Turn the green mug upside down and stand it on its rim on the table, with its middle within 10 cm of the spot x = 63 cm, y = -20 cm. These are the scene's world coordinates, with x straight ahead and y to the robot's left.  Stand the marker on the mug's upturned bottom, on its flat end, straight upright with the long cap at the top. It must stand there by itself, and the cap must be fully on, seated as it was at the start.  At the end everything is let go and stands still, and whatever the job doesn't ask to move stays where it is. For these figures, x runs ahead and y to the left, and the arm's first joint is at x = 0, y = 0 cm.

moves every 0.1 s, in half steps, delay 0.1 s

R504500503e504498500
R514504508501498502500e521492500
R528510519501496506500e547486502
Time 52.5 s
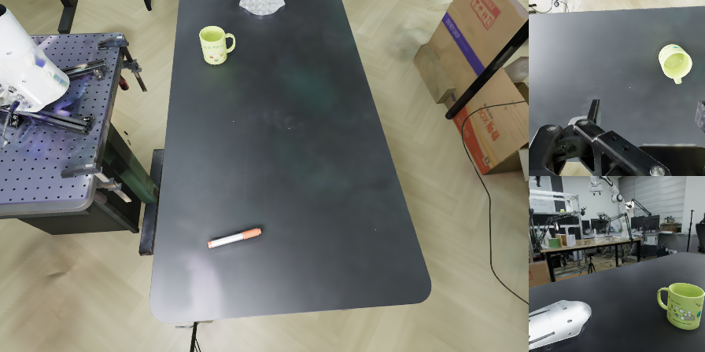C562 R438577444512599492500508600089e315507413

R549516532500492509500e578478505
R572524549502488512500e616472507
R595534565502484517500e650470512
R613550573502482520500e681476518
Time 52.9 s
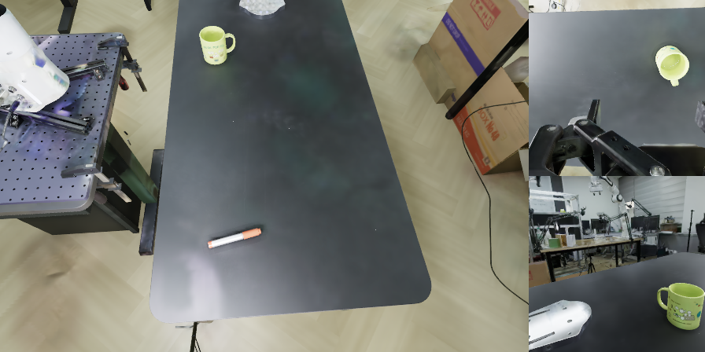C562 R443581448508599493496507600089e326505414

R627568579501482522500e705488525
R635590581502480524500e722506531
R639610584500480525500e731528538
R637632585500480525500e732550544
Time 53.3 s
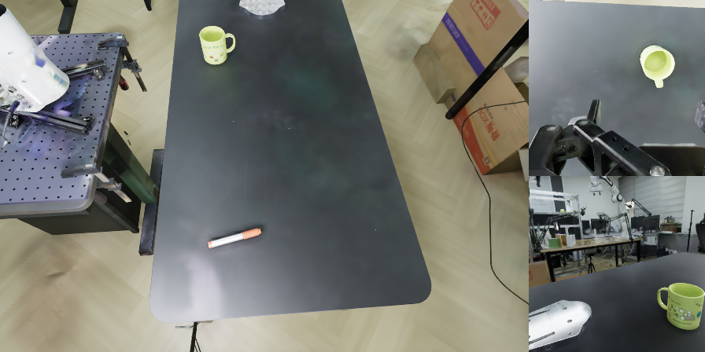C562 R458594459497600496488504599089e351505418

R632652583498482526500e727574552
R622668582497482524500e716598558
R608680578497482524500e701616559
R595690574498484522500e679632562
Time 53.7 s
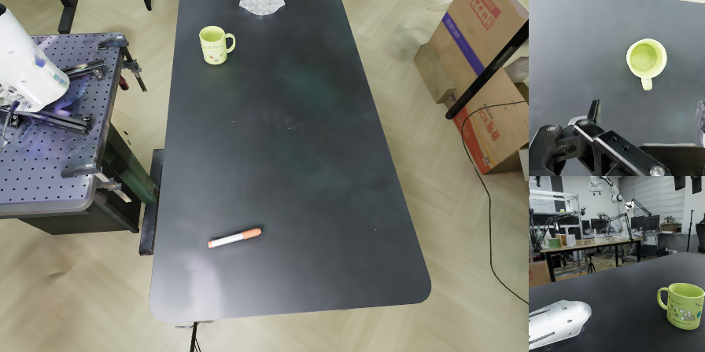C562 R471615469485599495481502598089e377512423

R578692564497484520500e656640561
R564686554495486516500e634644557
R552674545494486515500e608640552
R541656537495488512500e587632546
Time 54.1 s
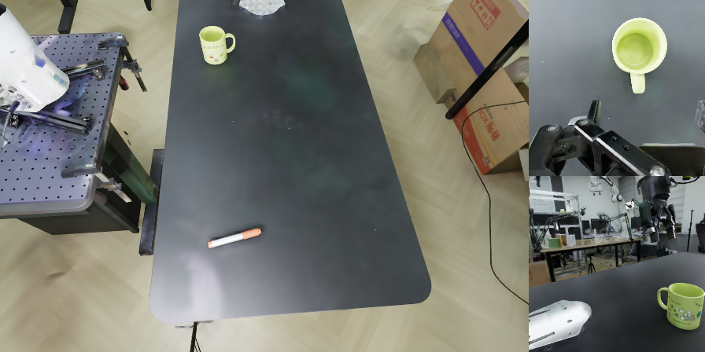C562 R479649479472596493475499597089e401532431

R533630527496488509500e565616540
R528600519496490505500e547592531
R525562512496492502500e529564523
R523526505497494499500e515538515
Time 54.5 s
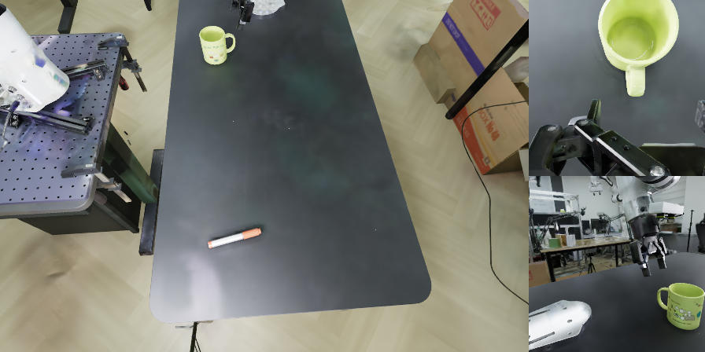C562 R480669482466594492472498596089e410546436

R522500502496494497500
R521488500496494497500
R517486498496494497500
R511490496496494497500
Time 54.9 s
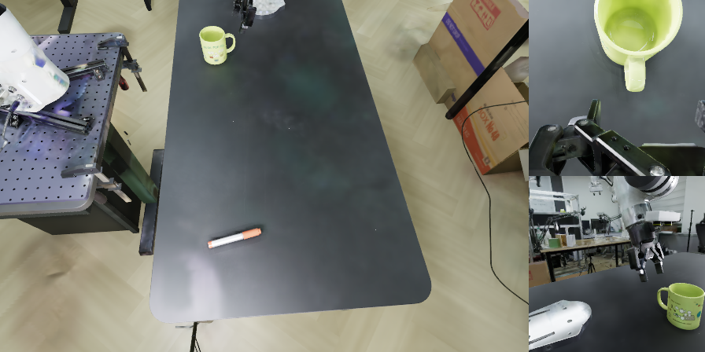C562 R482670483467594492472498596089e411549437

R509492495495494498500
R507494496496494500500
R505496497
R504500500
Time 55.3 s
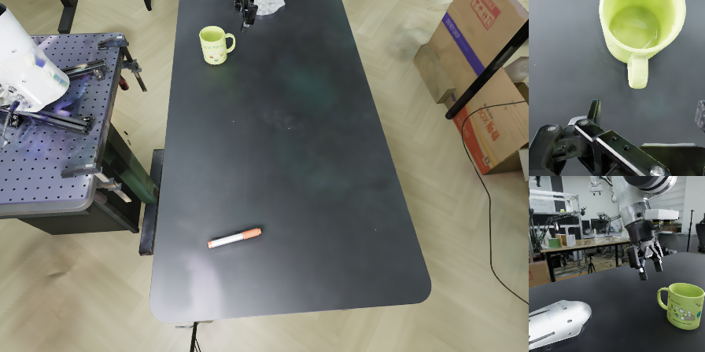C562 R482669483467594490470500595089e411550437

R504504498
R502506499
R500504500
hold
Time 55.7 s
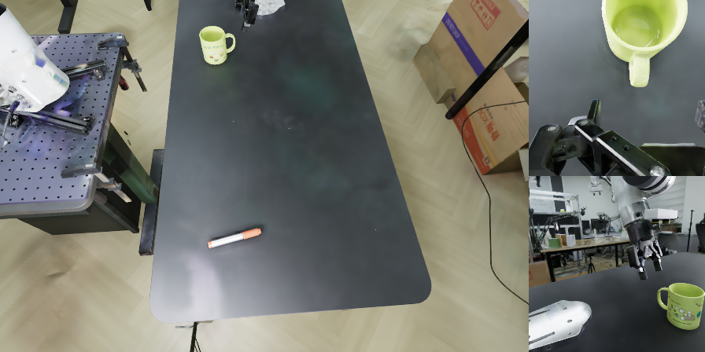C562 R483669482467594489469500595089e411550438

hold
hold
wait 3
R496504500500502500485
R493512499500502500485
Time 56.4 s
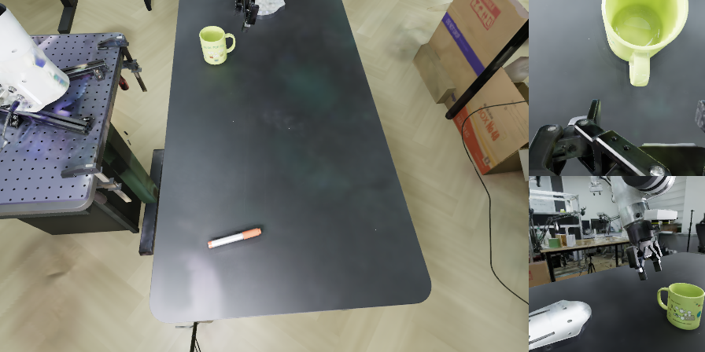C562 R483669483467594489469500595088e412551438

R486530496500502500470
R481548494500502500484
R477564492502502499470
R476570493501502497485
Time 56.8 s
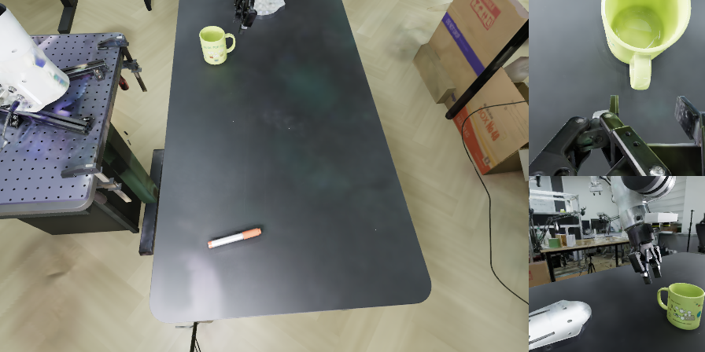C562 R482672482466593489469500595057e412552438

R476564490501502497487
R484544491
R486534492
R489526492
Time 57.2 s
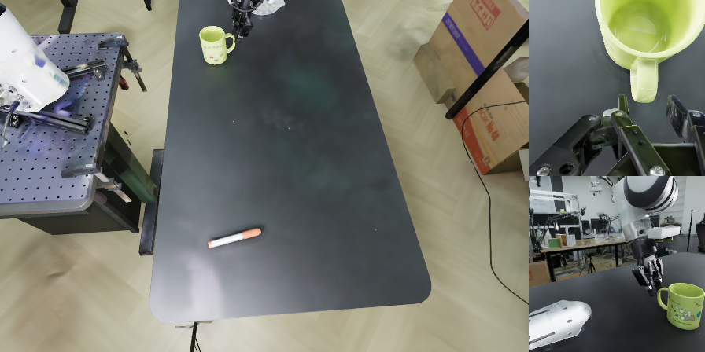C562 R479681482466593489469500595043e413555438

R488526491
R488526491
R488526491
R489522492
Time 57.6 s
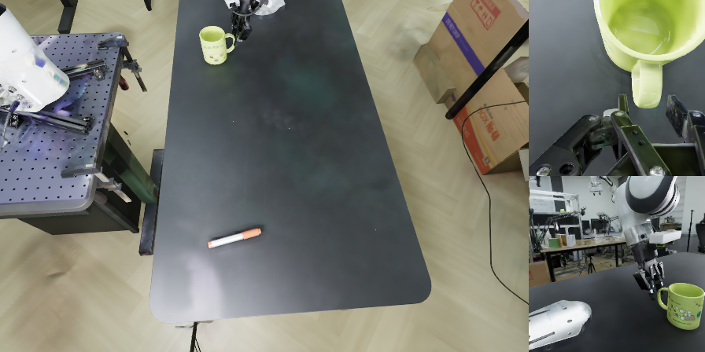C562 R478684481466593489469500595043e414555438

R491520491
R489522492
R492520493
R492516493
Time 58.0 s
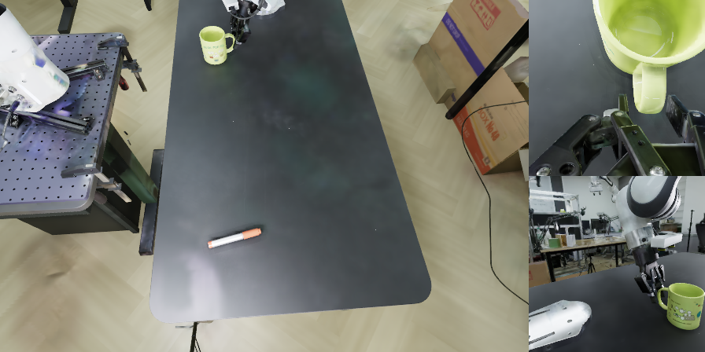C562 R477686481466593489469500595043e414556438

R494512494
R494508494
R495506496
R495506496
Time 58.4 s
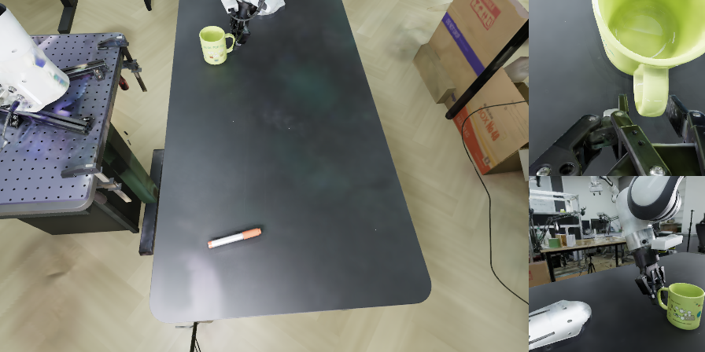C562 R477687481466593489469500595043e414556438

R494504494
R494500494
R495494496
R496490497
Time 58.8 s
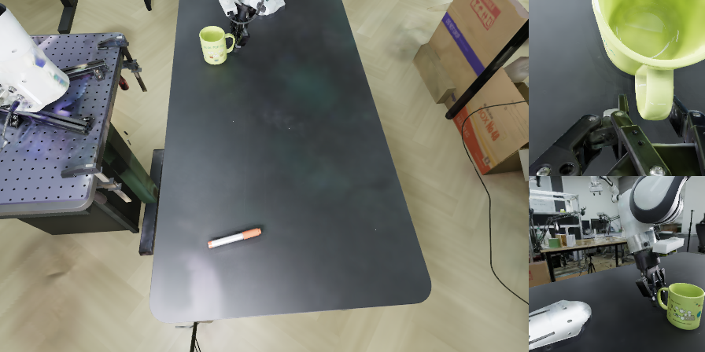C562 R477689480467594490469500595043e414556438

R499488498
R499492498
R499496498
hold
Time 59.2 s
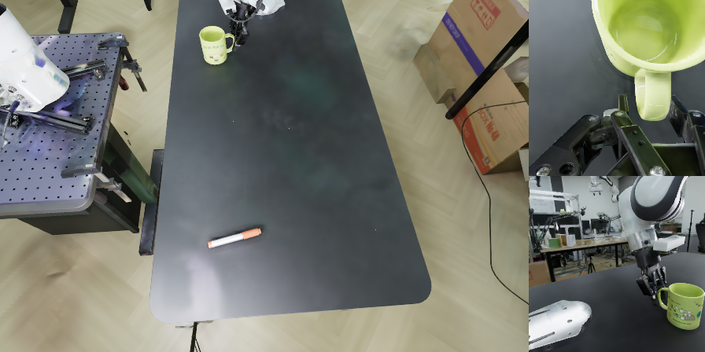C562 R477687480467594489470500595043e413555438

R499504498
R500504500
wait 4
R502502504
R502502504
R502502504502500499460
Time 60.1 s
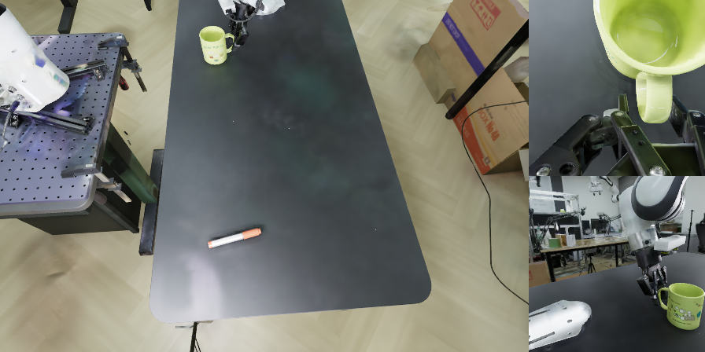C562 R476687480467594489470500595043e413554438

R502502504502500499460
R501502502500500500460
R500502500500498500476
R500502500500500500483
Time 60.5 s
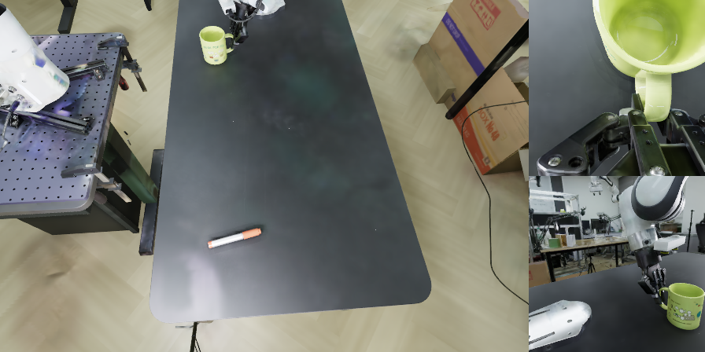C562 R477687480468594490470500595018e413554438

R500502500500500500483
R500502500500500500483
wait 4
R498498501
R496492500
R490478499
R484462495
R476444493
R467424490
R458410486
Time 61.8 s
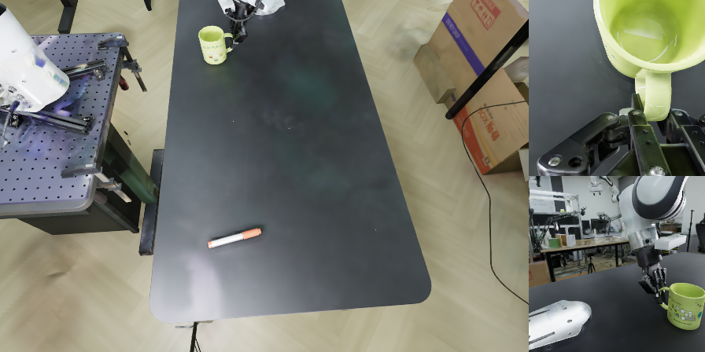C562 R475685480468594489469500595018e412551437

R453404485
R449404482
R447406481
R447402481
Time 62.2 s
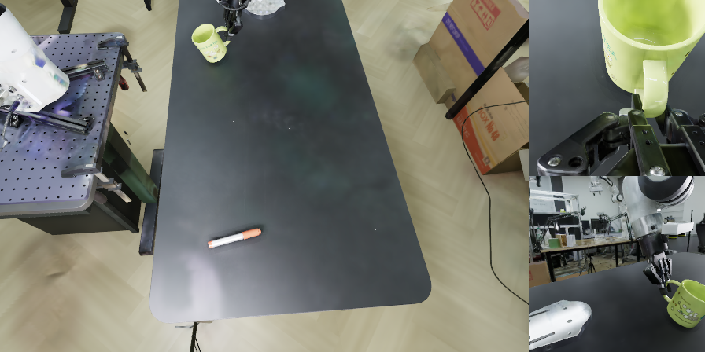C562 R472676479468594489469501595018e409544436

R447398483
R453396485
R455396488
R461410492
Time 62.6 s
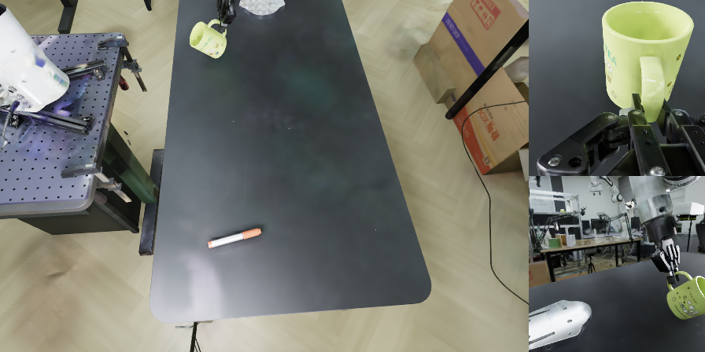C562 R468666477470595488468502595018e403535433

R465426494503504505490
R471446497503504505490
R475462500504504507490
R476470502504504507490
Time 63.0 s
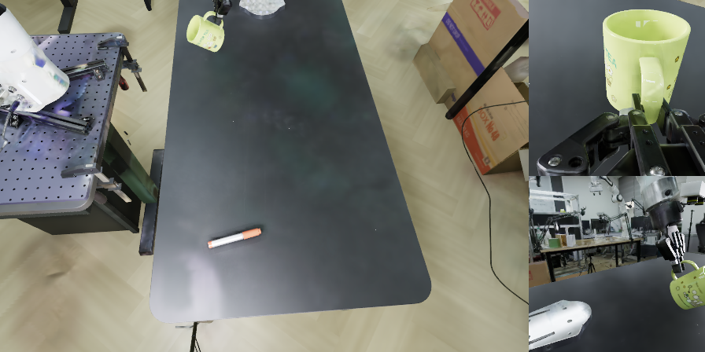C562 R466659475471595487468503595018e399529432

R479474503504504507490
R480472504504504507490
R482470505506506506490
R485472506505504504490
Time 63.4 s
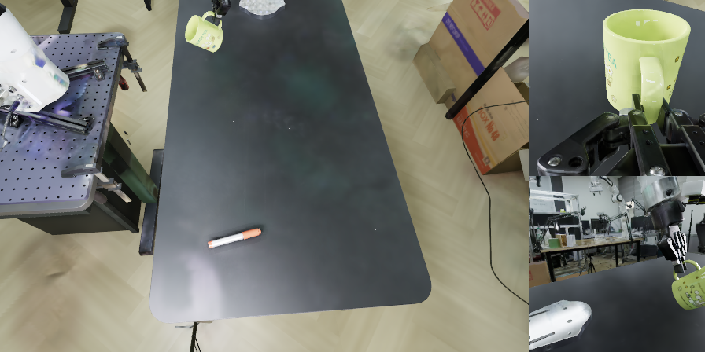C562 R465659475469594487468502595018e399529432

R490476503
R492486502
R496496500
R497504499
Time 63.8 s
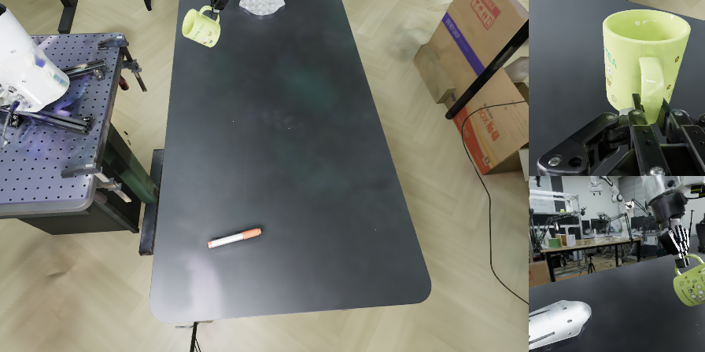C562 R463655476468594489470501595018e397527431

R500508500
R503508501
R505506502
R508504502
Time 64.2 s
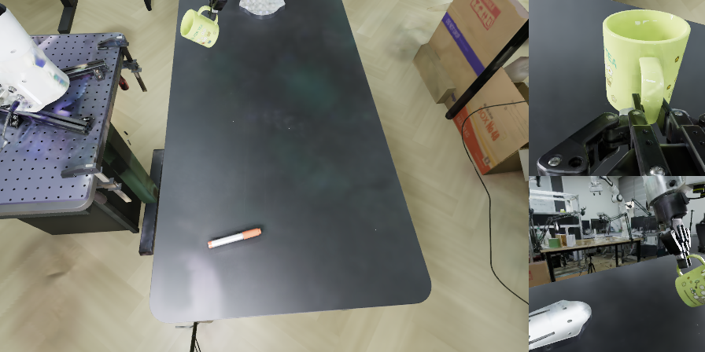C562 R462655476467594489469500595018e397527431

R508504502
R508504502
R506504503
R506504503
R512502493502500495490
R520502482502500492490
R532498455505500484490
R540494431506500478490
R530490426505500479490
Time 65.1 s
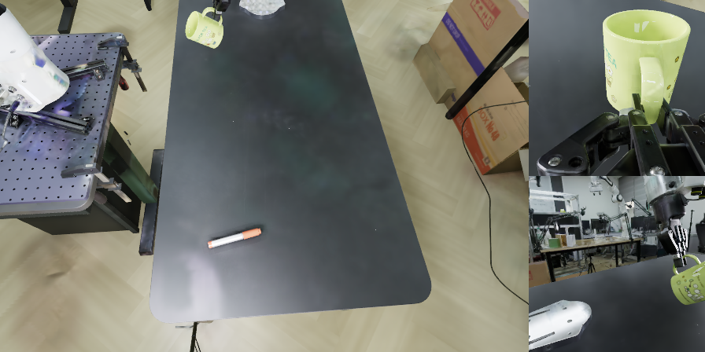C562 R467656474472596492470499595018e397526429

R527480417504498477490
R528476414503498473490
R532474412504498470490
R519476426501498477490
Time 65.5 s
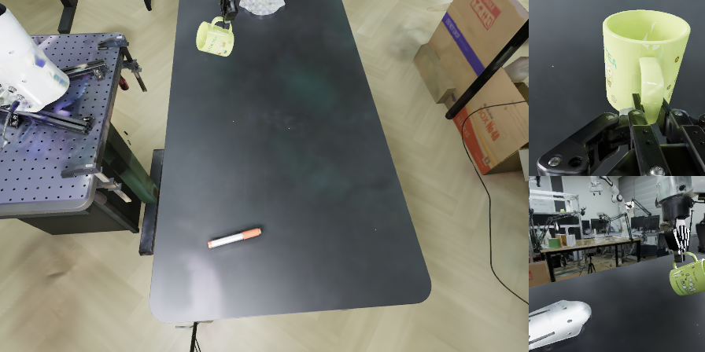C562 R476655462485599498471497596018e394523424

R520478423501496477490
R524480423502496474490
R534482416503496469490
R522484428503496476490
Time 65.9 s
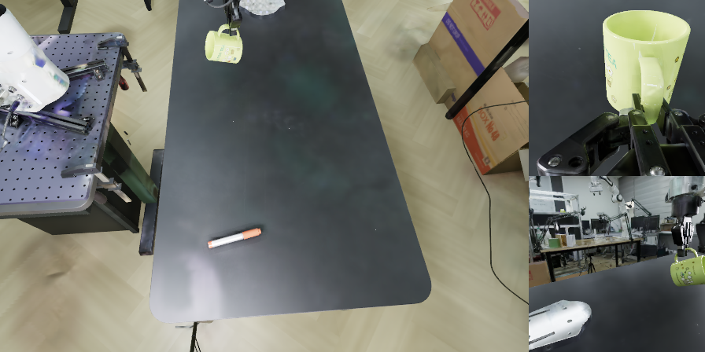C562 R481654453495600501470498596018e392520421

R522484427503496476490
R526484427504498475490
R533482423504498470490
R523484437504498477490
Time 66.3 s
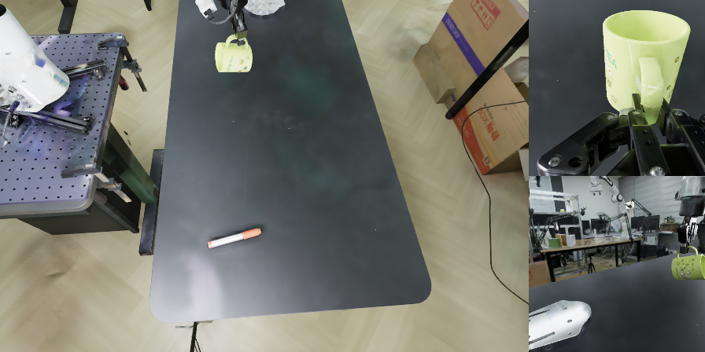C562 R487654442508600504470499595018e391519416

R522484436505498477490
R527484437507498476490
R535484431507498471490
R525486445505498477490
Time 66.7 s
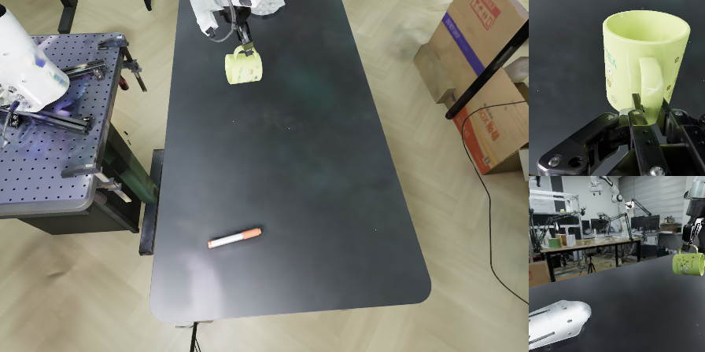C562 R494653429522597507470500595018e391519411

R528490446507498476490
R533496448509498475490
R543498440510496472490
R535502451508498477490
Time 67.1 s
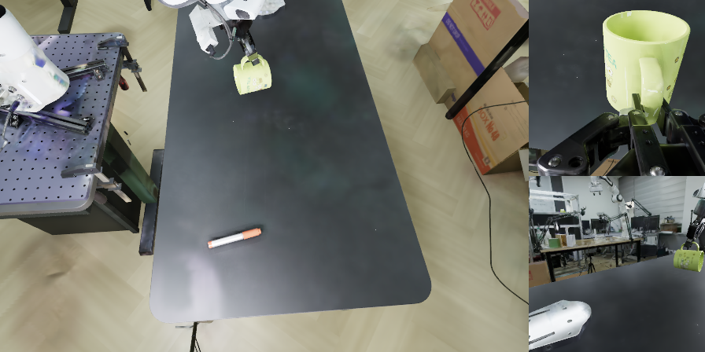C562 R499652419534593511469500595018e391519405

R537506448508498477490
R545506448509498475490
R553502443511498471490
R547502456509498475490
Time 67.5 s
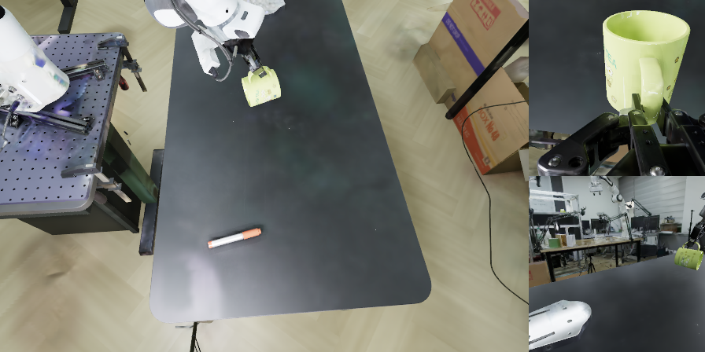C562 R504653408544588514469500595018e393523393

R551502452509498475490
R560502451510498472490
R570500448512496468490
R560500465509496475490
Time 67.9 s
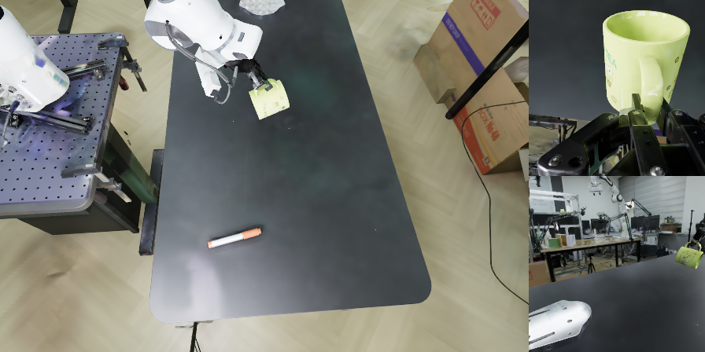C562 R509654398554583517470500595018e394530380

R564506458511496474490
R565508460510496472490
R567504464511496469490
R556500478509496475490
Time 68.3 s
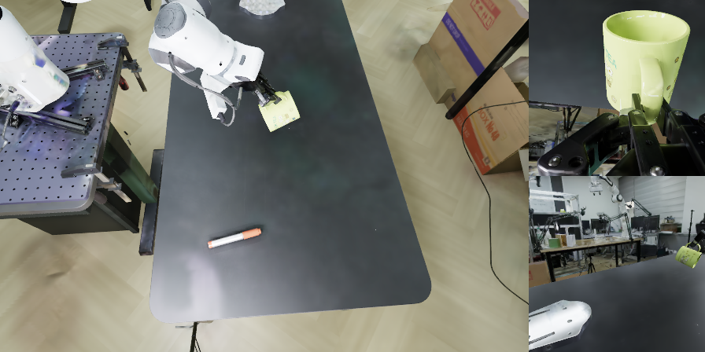C562 R514657388562576520470500595018e394539367

R551502481508496477490
R548498488506496478490
R546494493506496478490
R543492495506496481490
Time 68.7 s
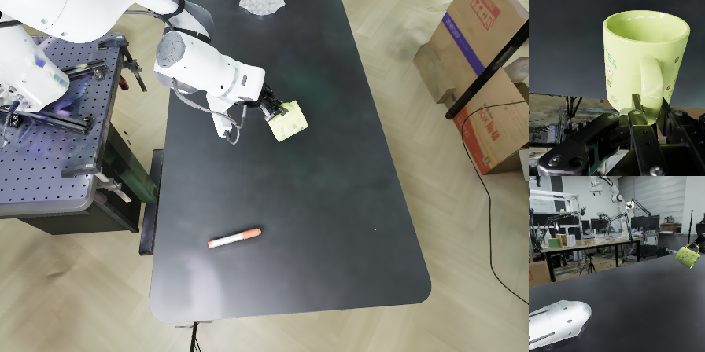C562 R518659382567571521470500595018e393548358

R538492500507496483490
R534488504505496484490
R531486506503496485490
R529486507503496485490
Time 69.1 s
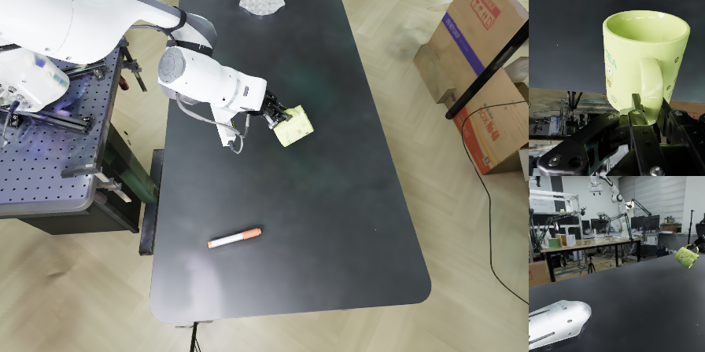C562 R521661379570568522470500595018e392554354

R529486507504496486490
R529488507504496486490
R526486511504496486490
R522486515503496489490
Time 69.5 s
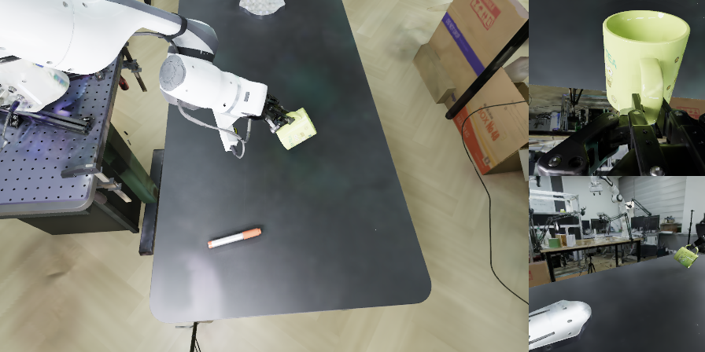C562 R522662377571566523470500595018e392557352

R519484519503496489490
R519480522501496490490
R517478523501496490490
R517478523501496490490
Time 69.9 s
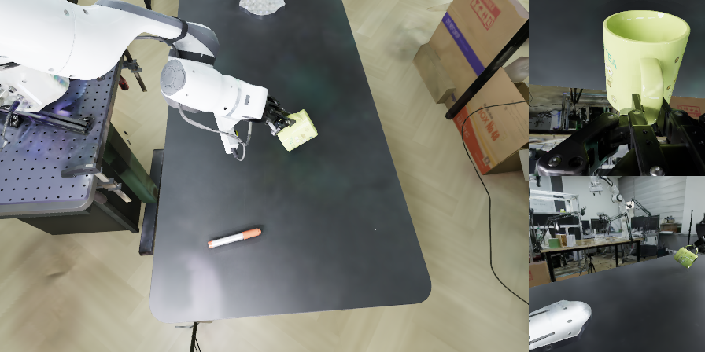C562 R523662377572566523470500595018e392559351

R515484519502496492490
R508492511
R505498504
hold
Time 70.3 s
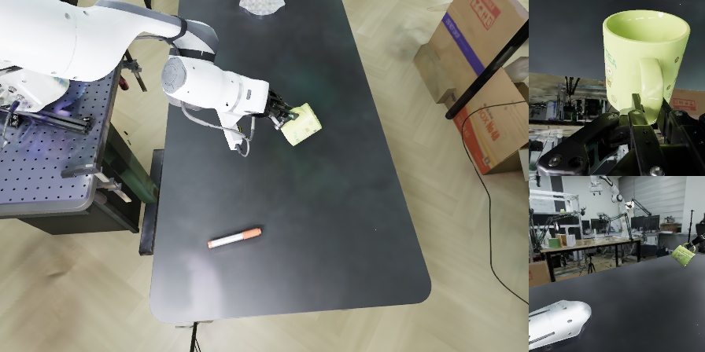C562 R525659379574562525468501595018e391560350

hold
hold
hold
R496502500502500499490
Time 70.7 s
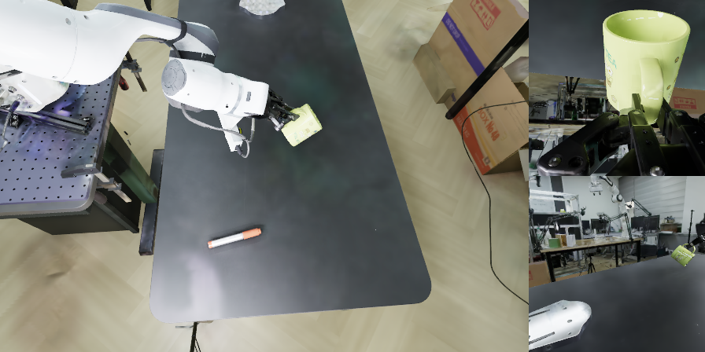C562 R525660379574562525468500595018e391561350

R490506499503500496490
R478516494504500491490
R467526490506500485490
R451534490507500483490
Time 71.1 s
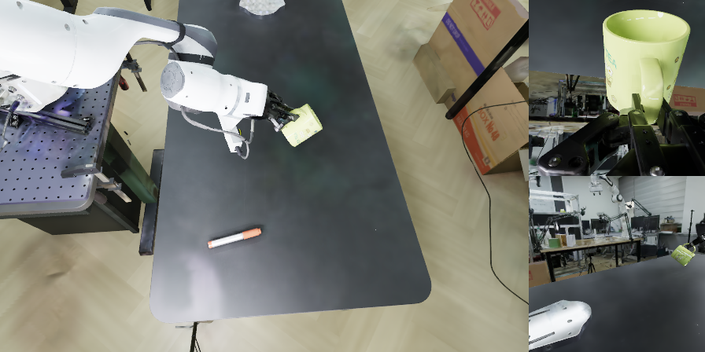C562 R524660378576560525468501595018e389565347

R440538490508500482490
R432532492506498485490
R428524494504498491490
R427516496
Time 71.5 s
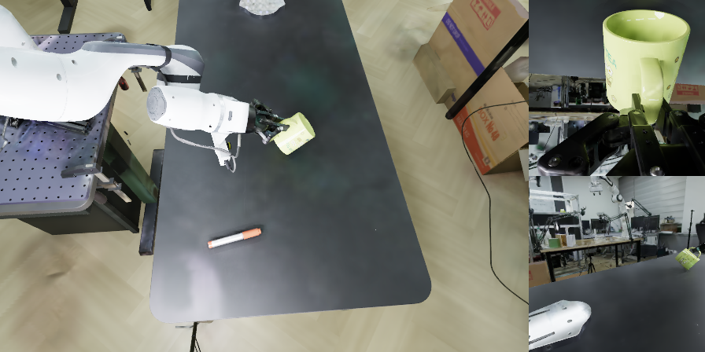C562 R518665374581553526470500595018e382574341

R423520501
R420526503497494506490
R415532503496494509490
R412542502495494512490
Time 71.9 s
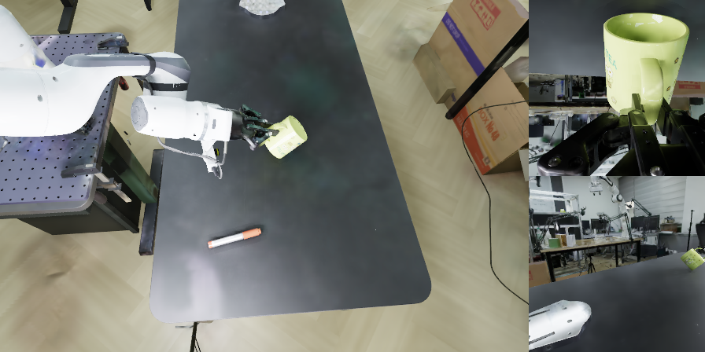C562 R511666371582550526471499596018e375577336

R407552501493492513490
R404562500493492515490
R404568500492492518490
R418562504492492518490
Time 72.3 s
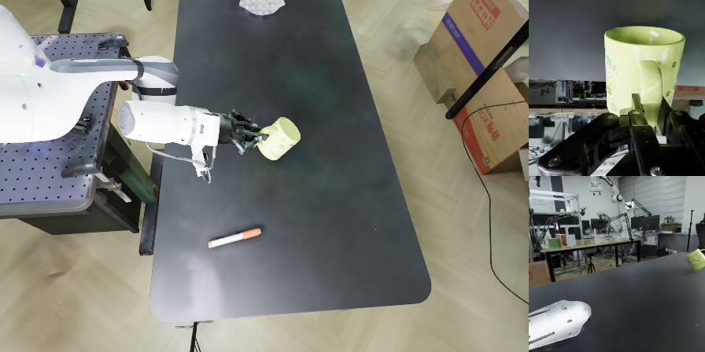C562 R503669368582551525471499596018e369577334

R424564507492492518490
R431562508492492518490
R434560509492492518490
R437556509493492517490
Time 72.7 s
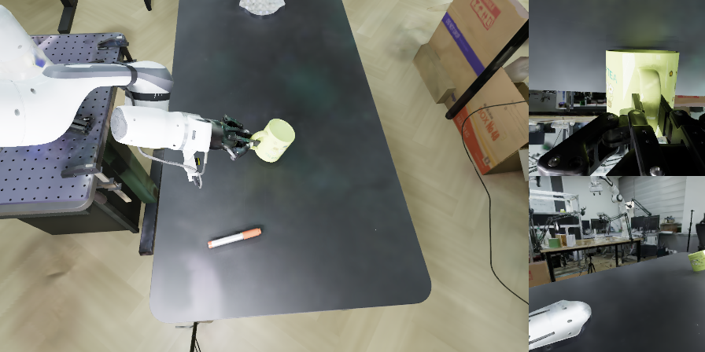C562 R498673367580554525471499596018e367578333

R442552511493492515490
R445548512493492515490
R447544511494492515490
R449542512493492513490e496480500
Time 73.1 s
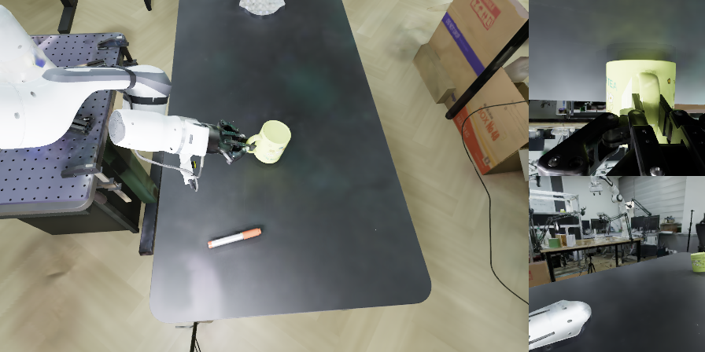C562 R496677366579556524471499596018e367578333

R449540512493492513490
R452536512493492513490
R455532513495494512490
R458530514495494512490
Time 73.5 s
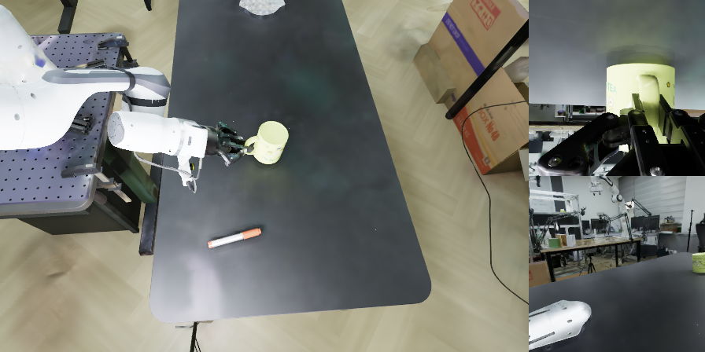C562 R495678366579557524471500596018e366578333

R459528513497494511490
R460528515497494511490
R460528515497494511490
R462524514497494511490
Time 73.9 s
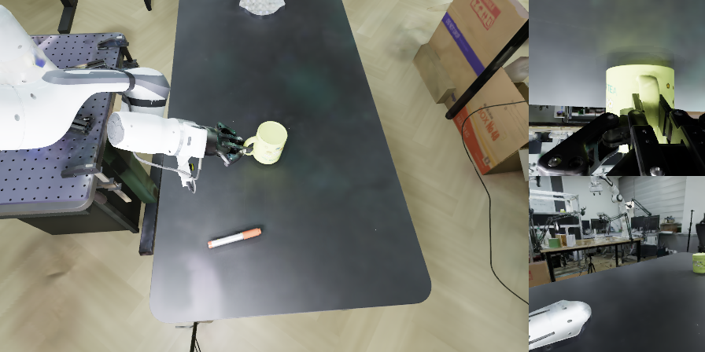C562 R493680366578558524470501595018e366578333

R471514509499496510490
R482504505499498507490
R493498499
R499496498
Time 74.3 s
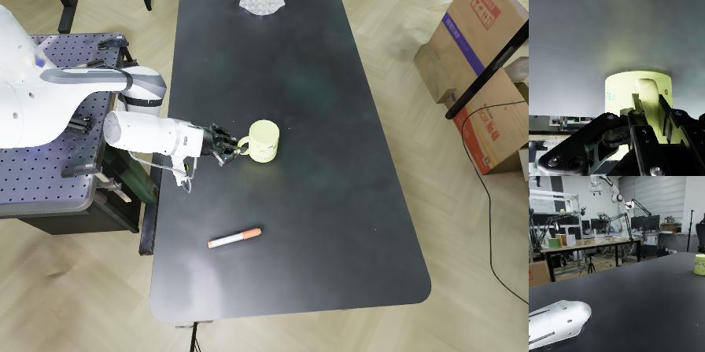C562 R489682368575561525468500595018e366576333

R505496497
R508498498
R508498498
R509498500
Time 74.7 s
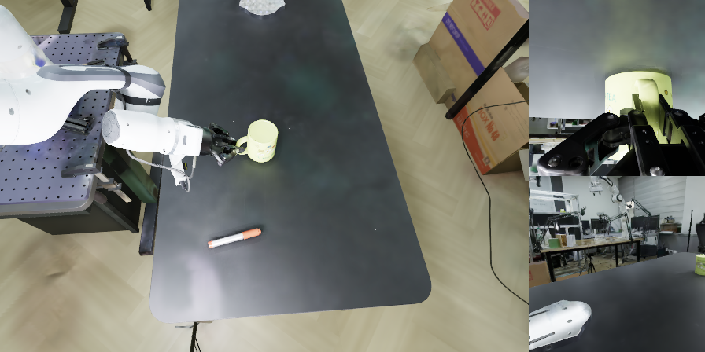C562 R488682368574562525468500595018e366575333

R509498500
R509498500
R509498500
R509498500
R508500498
R508500498
R506502499
R506504499
R505504497
R505506497
R505506497499500498529
R505506497499500498529
R505506497499500498529
R504506498499500498518
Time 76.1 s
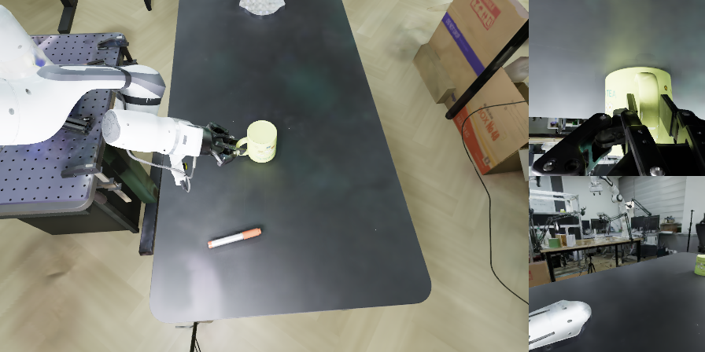C562 R489682367574562525468500595035e366575333

R502508499500500500506
R501508502
R501508502
R501508502
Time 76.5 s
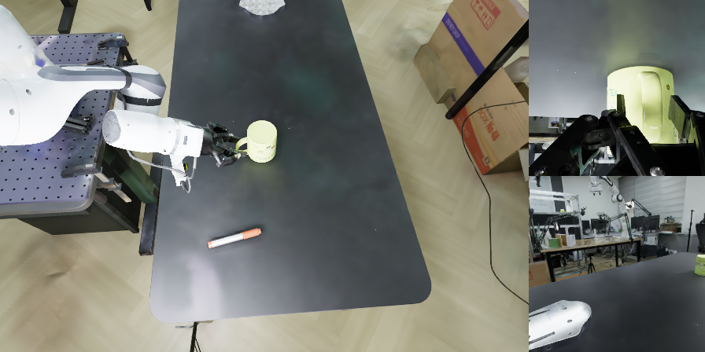C562 R489682367575562525468500595047e366575333

R500506500
R497504499
R497502499
hold
